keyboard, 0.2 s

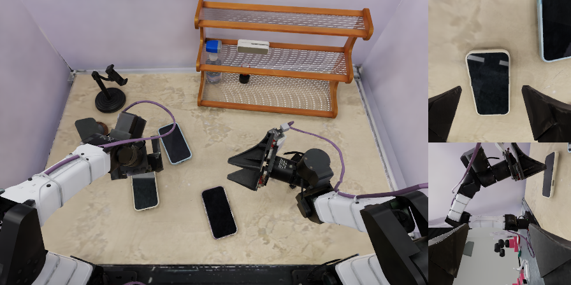R 34 611 260, -94 1 35, 0 100 -2, 92. L -234 742 310, -6 93 37, 98 -1 19, 92. Camera 802, -2 88 48, 100 2 0

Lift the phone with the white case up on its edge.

-
